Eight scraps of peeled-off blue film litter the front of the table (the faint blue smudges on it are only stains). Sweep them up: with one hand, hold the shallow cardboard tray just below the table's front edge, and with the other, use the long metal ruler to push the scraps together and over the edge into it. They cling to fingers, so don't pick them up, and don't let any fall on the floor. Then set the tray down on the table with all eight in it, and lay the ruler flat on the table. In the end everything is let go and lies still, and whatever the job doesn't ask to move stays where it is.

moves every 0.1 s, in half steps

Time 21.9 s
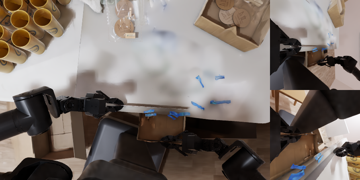C587 R538723203420560494511525596003e627641145 L495708244575566496493502400003e381626212

L500498510507502500498
L500498510
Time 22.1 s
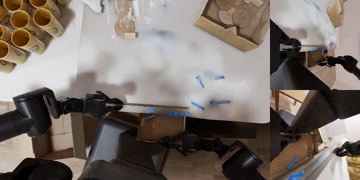C587 R538723203420560494511525596003e627641145 L495708244575566497493503400003e381626212

L501498508e502502501
hold
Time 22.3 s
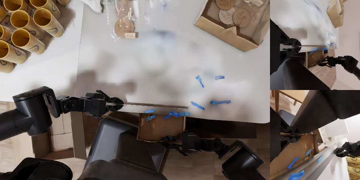C587 R538723203420560494511525596003e627641145 L495708245575566497492504400003e381626212

hold
hold
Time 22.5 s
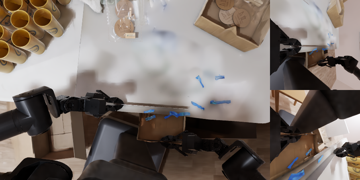C587 R538723203420560494511525596003e627641145 L495708245575566497492504400003e381627212

hold
L501498488497500500498
L505496474493502502498
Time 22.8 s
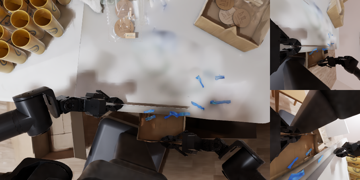C587 R538723203420560494511525596003e627641145 L495708244575566497493503400003e381627211

L505496464493502502498
L503496460
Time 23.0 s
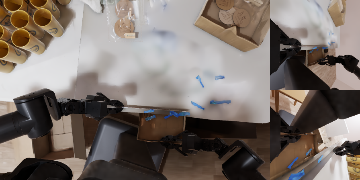C587 R538723203420560494511525596003e627641145 L495708241574567495492501400003e380627210

L502498458
L502498458
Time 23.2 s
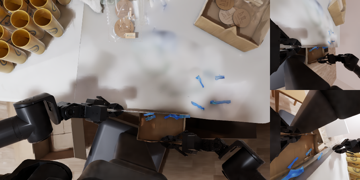C587 R538723203420560494511525596003e627641145 L495708238574567495492502400003e380627207

L500490467
L500484474
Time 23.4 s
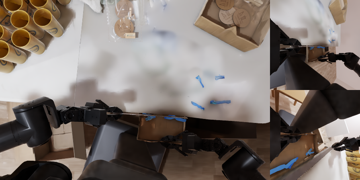C587 R538723203420560494511525596003e627641145 L494708235573568495493500400003e380626205

L508468499
L515458514
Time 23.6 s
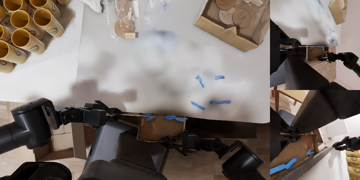C587 R538723203420560494511525596003e627641145 L494706235573568494493499400003e380626205

R522500497 L541464545
R545500497 L567474564
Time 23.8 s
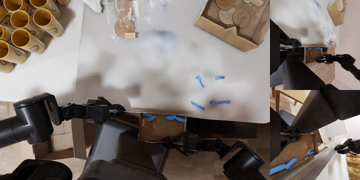C587 R540723202420560493511525596003e628639145 L499703239574567494494498400003e381624214

R582502495 L561486562504508498498
R558502497 L550492553506504499498
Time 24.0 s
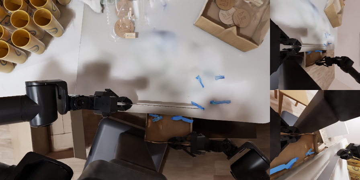C587 R548723202421560494511525596003e629636144 L504702247574567495493500400003e388614235

R568504497 L567500564
R589498493 L589500574
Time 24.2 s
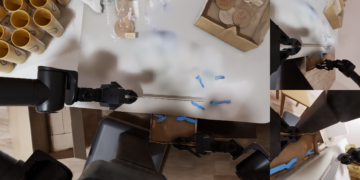C587 R554723201420560493510525596003e630633143 L511703254573568495493500400003e399607251

R625506492 L601496588
R619504493 L600496587
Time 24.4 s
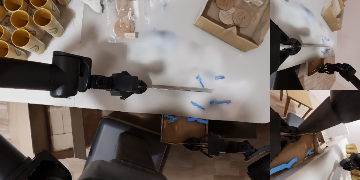C587 R566723200420560493510525596003e631629143 L520703263573568495493501400003e410605260

R615504492 L600492587
R590504494 L596492582
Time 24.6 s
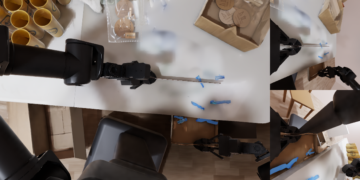C587 R577723199420560493510525596003e632628143 L530703272573568495492501400003e420605266

R570504498 L591492578
R534500501 L567500557
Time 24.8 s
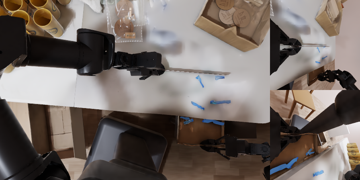C587 R582723198421560493511525596003e632627143 L538703280573568495492501400003e428606270

R512500504 L548508539
L525520517498502499498
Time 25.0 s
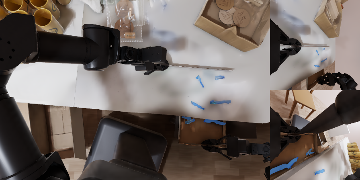C587 R583724198421561493511525596003e632627143 L541705284573568495492501400003e432607271

L515524504
L508520496
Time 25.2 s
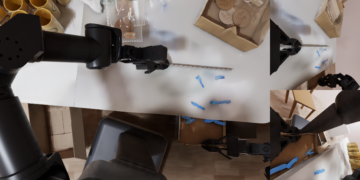C587 R583723199421561493511525596003e632627143 L541708285573568495492501400003e434609272

L508512493
L506502492
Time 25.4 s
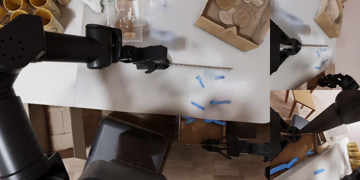C587 R583723199421560494511525596003e632627143 L542708285574567495492502400003e434610272

L503502492
L502502491
L502502491
L502502491
L502502491
L502502491
L502502491
L502502491
L500502493
L500502493
L502502494
L502502494
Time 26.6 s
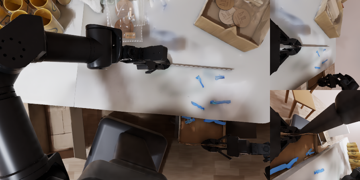C587 R583723199421560494511525596003e632627143 L542708285574567495492501400003e434610272

L499502494
hold
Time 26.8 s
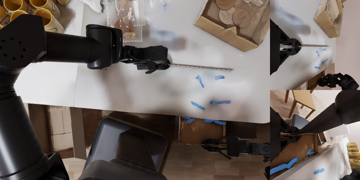C587 R583723199421560494511525596003e632627143 L543708285574567495492501400003e434610272

hold
L499496492499500502498
L497492488499500504498
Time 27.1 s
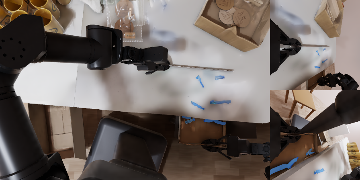C587 R583723199421560494511525596003e632627143 L542708283574567494491500400003e434610272

L496492479
L498494473
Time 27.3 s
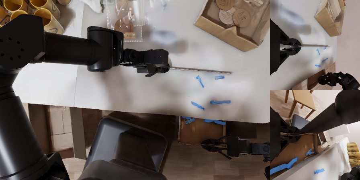C587 R583723199421560494511525596003e632627143 L542708281573569494491500400003e434609272

L500494464
L499494459
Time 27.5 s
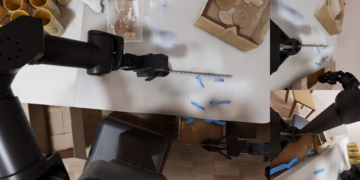C587 R583723199421560494511525596003e632627143 L542708277573569494492500400003e433609271

L499494456
L497494455502500501498
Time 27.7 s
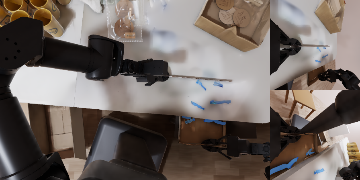C587 R583723199421560494511525596003e632627143 L541708272572569494492501400003e432609271

L497494455
L497494455
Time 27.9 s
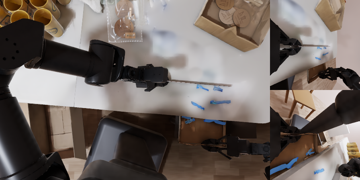C587 R583723199421560494511525596003e632627143 L541708267572569494492501400003e432609271

L497494458
L499494456
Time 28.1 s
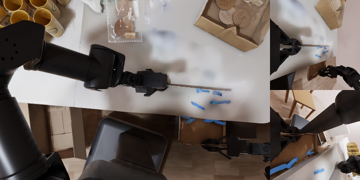C587 R583723199421560494511525596003e632627143 L540708262572569495492501400003e431609271

L499494456500500500498
L499494456
